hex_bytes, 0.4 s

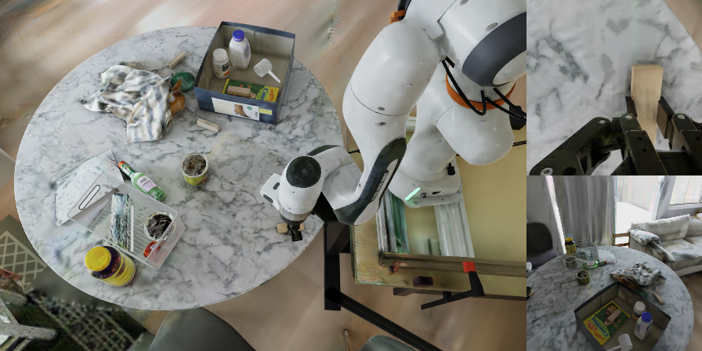R 80 976 325, 0 100 0, 16 0 -99, 24. Camera 992, 0 89 45, 100 0 0

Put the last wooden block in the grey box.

7F67D33AE8048037FDFFD
